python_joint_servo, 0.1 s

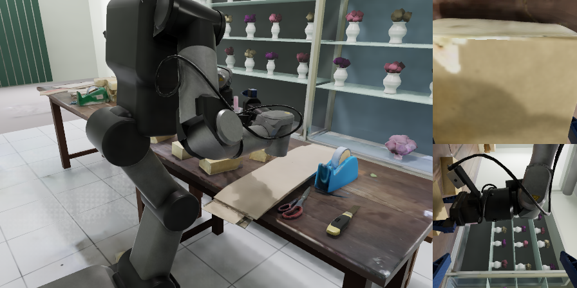R joints 10 -34 5 -108 57 -62 -97, 285 -65 235, 30 96 0, 0 0 100, 101. L joints -56 47 -65 -85 -118 -70 39, 409 198 28, 7 0 -100, 0 100 0, 100. Camera -419 -903 514, 54 77 -36, 82 -57 0
right.servo_j([0.172, -0.590, 0.095, -1.881, 1.003, -1.083, -1.695])
right.gripper.move(0.101)
left.servo_j([-0.972, 0.817, -1.139, -1.484, -2.066, -1.221, 0.678])
left.gripper.move(0.100)

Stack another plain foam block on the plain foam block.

left.servo_j([-0.976, 0.821, -1.136, -1.489, -2.061, -1.224, 0.679])
left.gripper.move(0.101)
